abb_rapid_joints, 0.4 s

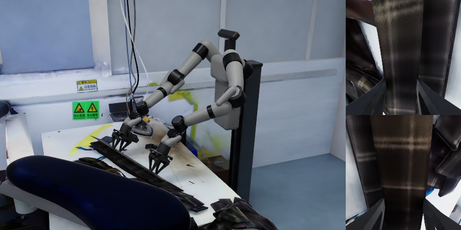R joints -45 -14 -37 -31 -57 6 -38, 646 43 68, 50 19 -85, 79 32 53, 46. L joints -39 52 -57 -91 -8 42 -24, 532 328 64, 50 18 -85, -81 -26 -53, 37. Camera 918 1636 837, -32 -88 -34, -94 34 0
T_ROB_R: MoveAbsJ [-44.8,-13.8,-37.3,-31.1,-57.1,6.4,-38.3], vmax, fine, tool0;
T_ROB_R: g_MoveTo 46.0;
T_ROB_L: MoveAbsJ [-39.2,51.6,-56.7,-90.5,-7.7,42.4,-24.2], vmax, fine, tool0;
T_ROB_L: g_MoveTo 36.5;

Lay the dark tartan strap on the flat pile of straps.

T_ROB_R: MoveAbsJ [-46.7,-13.2,-43.9,-28.9,-49.5,7.3,-35.3], vmax, fine, tool0;
T_ROB_R: g_MoveTo 61.2;
T_ROB_L: MoveAbsJ [-38.5,51.7,-56.9,-90.9,-7.6,42.6,-23.7], vmax, fine, tool0;
T_ROB_L: g_MoveTo 0.0;
